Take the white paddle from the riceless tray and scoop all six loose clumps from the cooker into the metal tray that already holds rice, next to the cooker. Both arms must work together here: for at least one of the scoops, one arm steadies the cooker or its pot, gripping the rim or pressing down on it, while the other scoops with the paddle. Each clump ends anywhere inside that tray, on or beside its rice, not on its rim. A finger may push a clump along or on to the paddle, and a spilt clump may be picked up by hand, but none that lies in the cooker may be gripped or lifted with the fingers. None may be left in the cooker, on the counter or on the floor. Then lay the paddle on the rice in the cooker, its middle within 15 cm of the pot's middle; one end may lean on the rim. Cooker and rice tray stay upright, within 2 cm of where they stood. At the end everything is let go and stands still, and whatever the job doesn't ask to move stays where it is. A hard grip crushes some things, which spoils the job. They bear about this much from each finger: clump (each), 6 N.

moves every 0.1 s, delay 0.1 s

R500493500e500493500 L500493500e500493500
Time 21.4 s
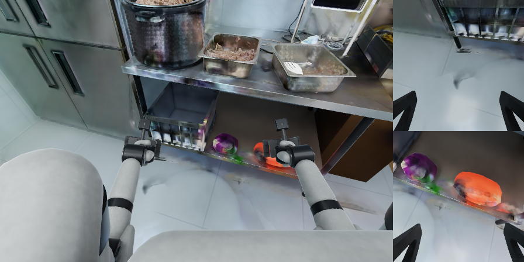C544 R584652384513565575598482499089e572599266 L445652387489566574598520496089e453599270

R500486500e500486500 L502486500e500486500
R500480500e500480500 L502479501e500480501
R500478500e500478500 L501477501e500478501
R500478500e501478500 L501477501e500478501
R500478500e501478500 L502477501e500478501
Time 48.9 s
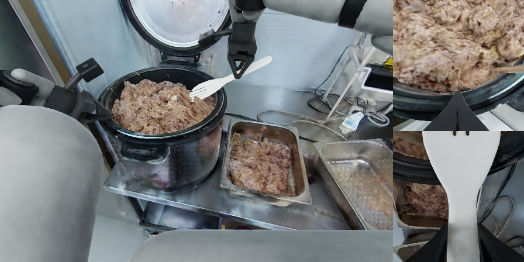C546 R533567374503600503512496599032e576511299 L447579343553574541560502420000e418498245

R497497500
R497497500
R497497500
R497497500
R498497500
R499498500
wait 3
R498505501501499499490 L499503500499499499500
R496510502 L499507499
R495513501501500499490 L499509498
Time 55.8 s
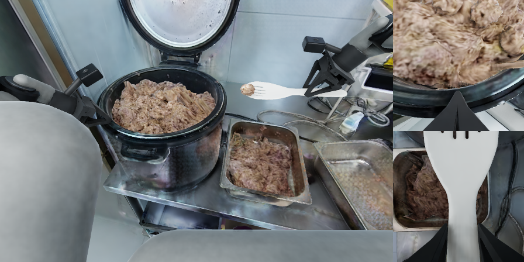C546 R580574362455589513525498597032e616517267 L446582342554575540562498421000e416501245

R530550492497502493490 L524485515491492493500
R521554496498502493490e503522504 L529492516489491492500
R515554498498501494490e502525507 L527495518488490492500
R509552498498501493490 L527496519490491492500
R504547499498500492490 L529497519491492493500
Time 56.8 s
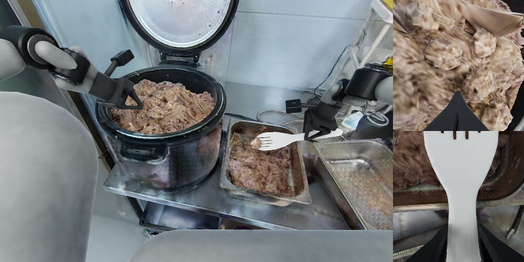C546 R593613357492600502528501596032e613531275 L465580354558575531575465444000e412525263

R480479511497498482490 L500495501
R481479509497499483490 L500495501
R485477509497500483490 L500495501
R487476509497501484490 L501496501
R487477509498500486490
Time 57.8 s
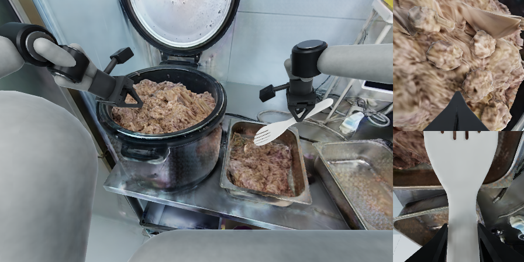C546 R583594359525596491526502597032e599519287 L465579355558575532575465444000e412525263

R503437504507501516490
R498439500506501517490
R495443495504501516490
R482452489503499514490e505477479
R471457485503498512490e502477481
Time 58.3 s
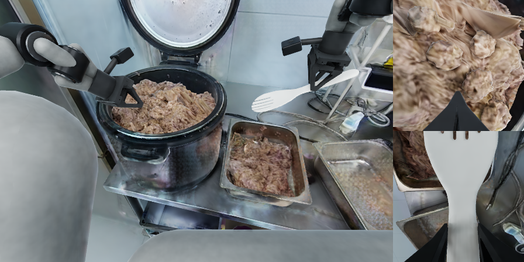C546 R582569360500600500526500597032e606508276 L465579355558575532575465444000e412525263

R459469482503496507490
R454482479503496504490
R450491476502496502490
R450495476501497500490
R450497479500497499490
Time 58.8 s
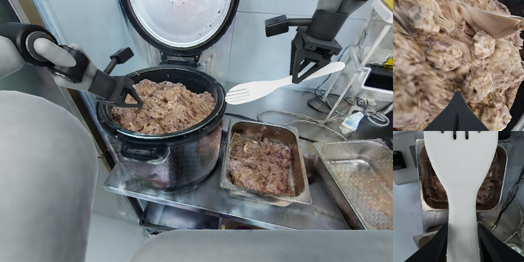C546 R559556348486599503519500598032e605501272 L465579355558575532575465444000e412525263

R446501480499496500490
R447507487498498499490
R449511494497500498490
R457511500497500499490
R468512503497501499490
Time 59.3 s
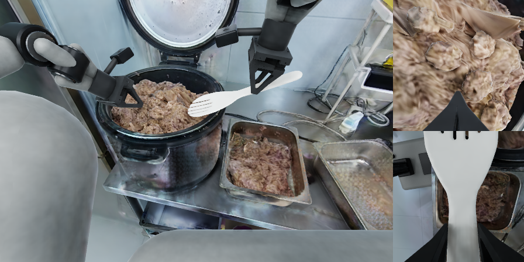C546 R533558341487599499515503599032e597502282 L465579355558575532575465444000e412525263

R481509504498502499490
R488506503
R495502503e491496503
R499501503e494495501
R501499503
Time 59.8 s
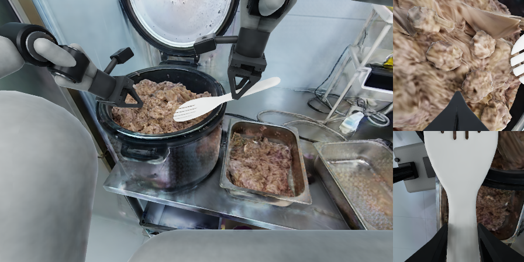C546 R526562342487599496517506598032e590504288 L465579355558575532575465444000e412525263

R500498503
R500498503
R500498503
R500498502
hold
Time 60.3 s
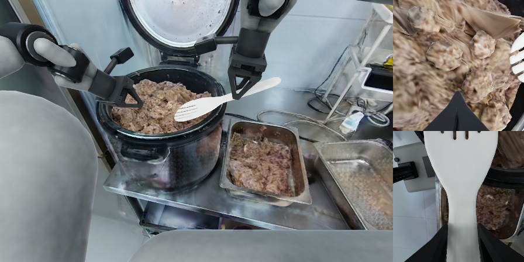C546 R526562342488599496518506598032e590503288 L465579355558575532575465444000e412525263

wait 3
R497505501500500499490 L501507499499501500500
R494510502 L502515498
R493512500499500498490 L503518498498501501500
R496513500 L504517498
R497509501 L503509500500501501500
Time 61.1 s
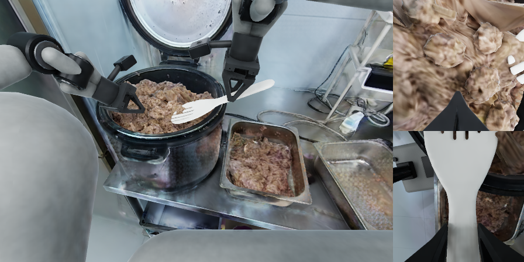C546 R523565343489599497517505598032e588504290 L466584354558576530575465444000e412527263

R499506501 L501507500
R501503500e497494498 L508503498
R502502500e497492497 L515501496
L521498495
R499498500 L523497495
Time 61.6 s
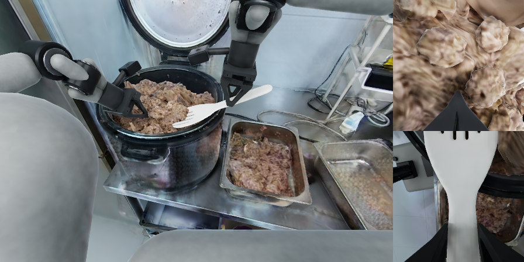C546 R524568343490599496518506598032e586504290 L469587353556577530576466445000e412529264

L522496496
L522496496
L527496494500503498500
Re497492497 L531496492500504496500
Re496491497 L537495491500504495500
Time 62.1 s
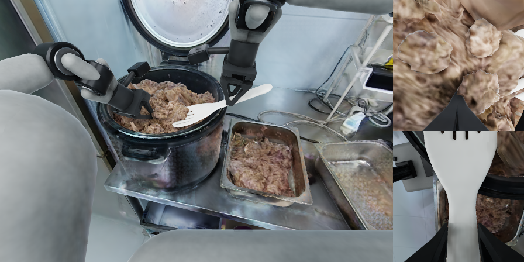C546 R523568343490599496518506598032e586504290 L472588353551580532579470447000e413531266

R500498500 L542495489500504494500
L547492487500505492500
L552490485499507490500
R503502499502500503490 L550486485499508489500
R506503498503499507490 L548481485499508488500
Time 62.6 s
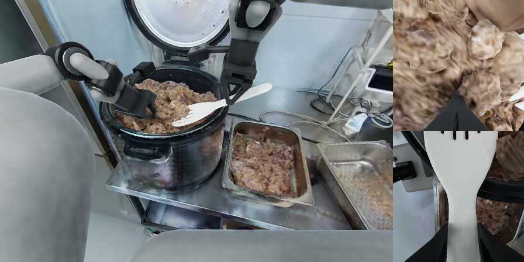C546 R523567343490599497518505598032e585502290 L474588353545582535583476450000e414531267

R512508497503500514490 L545475484499508487500 B500498495
R518511499504501518490 L543469485499509487500 B500498495
R519511498503501516490e538513476 L540463486500510487500 B500498495
R516508497502501511490e526506479 L533464489501509489500 B500499495
R502502496503498510490 L513476496501504494500
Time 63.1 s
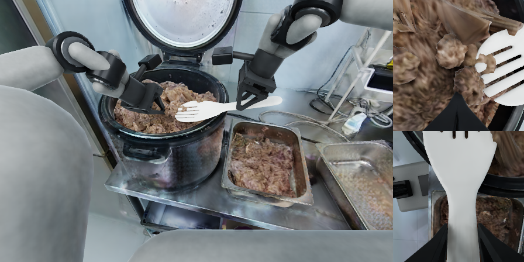C546 R530572343468595505518501598032e602509282 L483580351554578532578468446000e414529268

R498499494502498509490 L502485499501502498500
R501499497502500506490 L499488500
R504498497501500504490 L498489500
R505496498501500503490 L497489500e500489496
R507496498500501503490 L497489501e500489496
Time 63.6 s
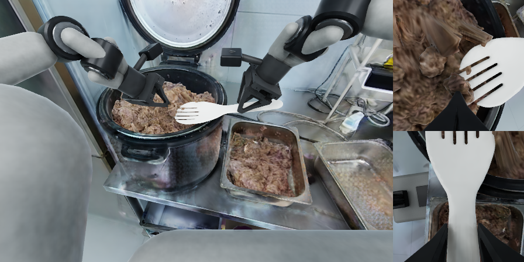C546 R530572342458590507515499599032e607511277 L484574350558575531575465444000e414526267

R507496497500501503490 L496490502
R506497497 L497493502
R504498498 L498495500
R501498499 L499497500
R500498499 L499498500
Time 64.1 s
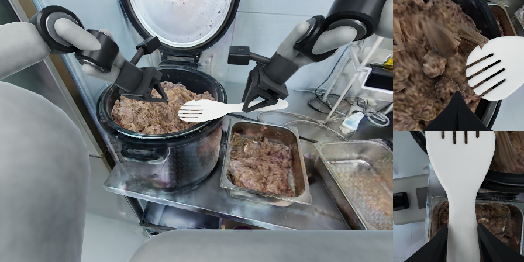C546 R532571342456589508515498599032e609510274 L483571350558575531575466443000e414524267

R500498499 L499498500
L499497500
hold
hold
hold
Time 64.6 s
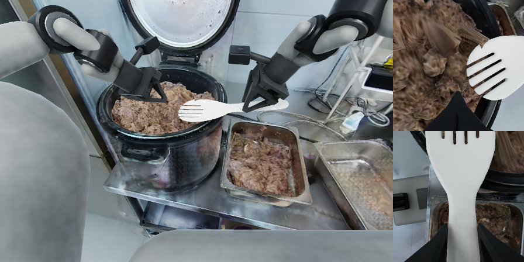C546 R532571341456589508516499599032e608510274 L483571350558575531575465443000e414523266

R499494499498499497490 L493498502501499499500
R499488499496499493490 L486497503501498499500
R496483501494499489490 L476502508
R495482504494500486490 L471507511
R491483504494500485490 L473516509
R489486503494499486490 L481522505
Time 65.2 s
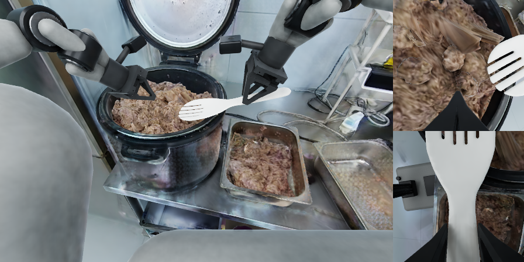C546 R532565341467594500515505599032e603506278 L476571353559574532575465444000e413522264

R489491505496499488490 L492526502499500501500
R491495505497500489490 L497526501
R494502503498501493490 L503522500499501501500
R496506502499501497490 L504520499
R499507502 L503513500
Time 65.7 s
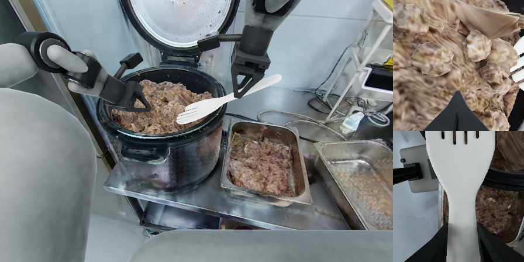C546 R527562342484598492515510598032e590500286 L471583354558576531576466444000e413526264

R499507503 L501510500
R498512504501501504490 L501506501
R498516504501501509490 L501503500
R497517501500501510490
R496513503500501508490
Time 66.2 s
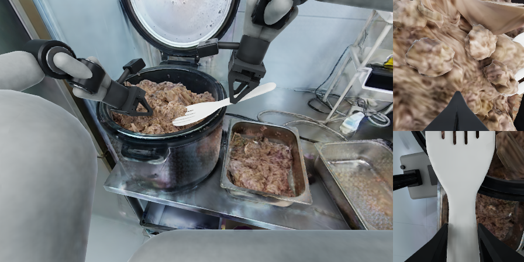C546 R525567343477597493515510598032e592505288 L471585354558576531575465444000e413528265

R490510503500500504490 L501502500
R488509503 L501502500
R486505503
R487502504
R488500505 L500499500
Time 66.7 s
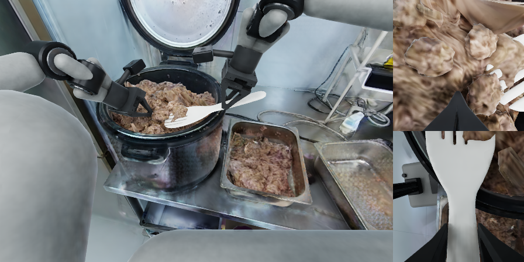C546 R520571344472596493513511598032e592510290 L471586354558576531575465444000e413528265

R487500505 L500497500
R487501505501501500490 L500496500
R488502505501501501490 L501496500
R488505504500501503490 L501495500
R490508504500501504490 L501494500
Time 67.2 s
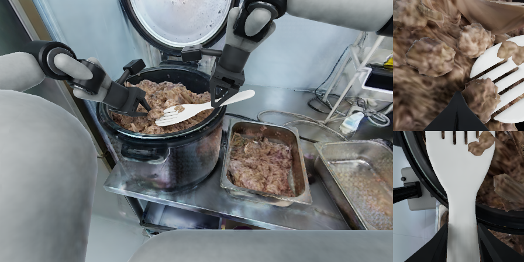C546 R514571345470595494513510599032e588512293 L471586354557576531575466444000e413528265

R490509504500501505490 L500494500
R490509504500501505490 L500494500
R495508502502500507490 L500490500
R501507500504499509490 L500487499500499499500
R507503499505499508490 L498483500
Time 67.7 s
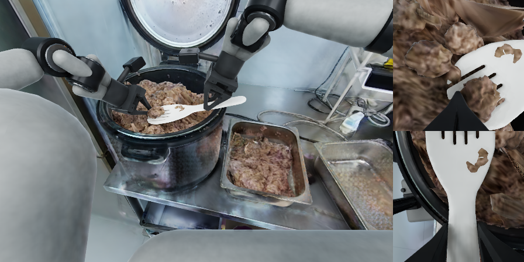C546 R510575347460592496512510599032e590518295 L472584353558575531575465444000e413527264

R510499501505500506490 L496480501502499500500
R508494500505500505490 L494477502
R506493500505500504490 L493479502
R505495501504500503490 L495481502
R504496501503500503490 L495485501
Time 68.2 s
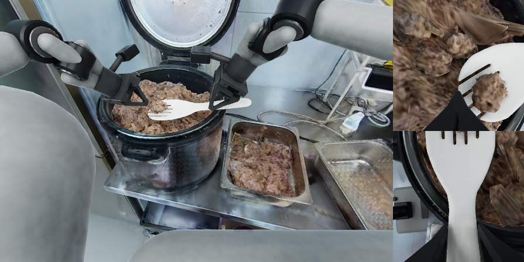C546 R512573346451587503510503599032e599521289 L469576354558575533576466444000e413523263

R504496501503501502490 L495487501
R508494499502501502490 L494485501
R511492498 L493482501
R509495500 L494486502
R504499500 L498492501
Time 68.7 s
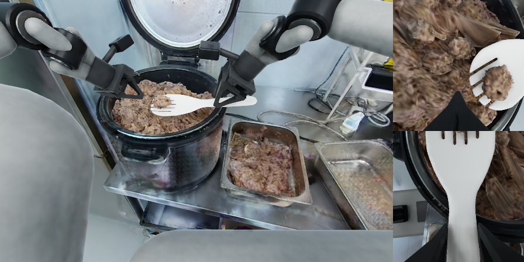C546 R516571346449585506511499599032e603521286 L467571355558575533576466444000e413521262

L500496499
L500497499
L500497499
L500496499
L500497500
L500498500
hold
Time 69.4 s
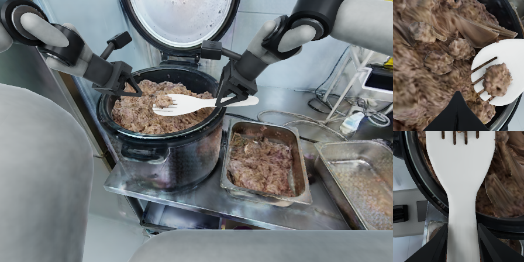C546 R516571346448585506511499599032e603520286 L467570355558575533576466445000e413520262

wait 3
R507498498
R515498497
R534498493500503500490
R549497491500505499490
R557497490499506499490
R558497491500506499490
